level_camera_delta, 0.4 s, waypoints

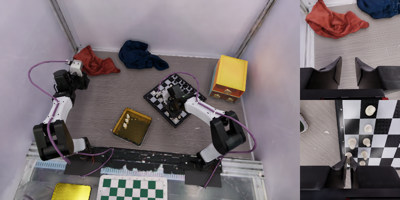R 137 944 434, -26 93 25, 74 2 67, 8. L -348 826 598, 20 41 89, 97 0 -23, 32. Camera 991, 1 87 49, 100 -1 0

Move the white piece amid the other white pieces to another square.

R502498508504505499492 L500500500500500500499
